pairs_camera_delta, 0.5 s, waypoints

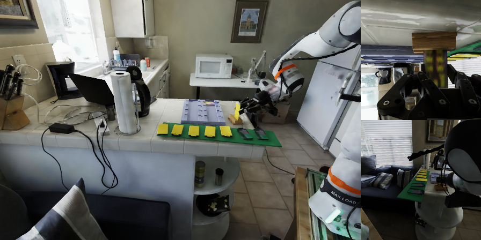R 320 -52 973, -88 46 8, 14 41 -90, 48. Camera 460, 1 -89 -45

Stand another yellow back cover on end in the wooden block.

position x=-1 y=+9 z=+7 rotation rx=+2.1 ry=+0.7 rz=-0.6 grip=-40
